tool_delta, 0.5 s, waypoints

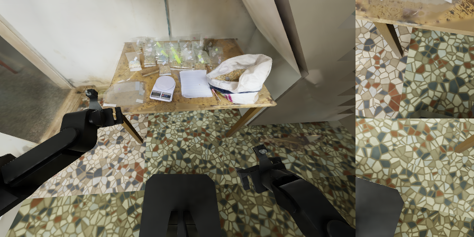R 274 460 63, -2 86 51, 95 -15 29, 99. L -300 425 256, -13 82 56, 98 1 22, 99. Base. Camera 642, 0 86 51, 100 0 0

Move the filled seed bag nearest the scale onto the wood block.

R500500500500500500500 L500500500500500500499 B525503499
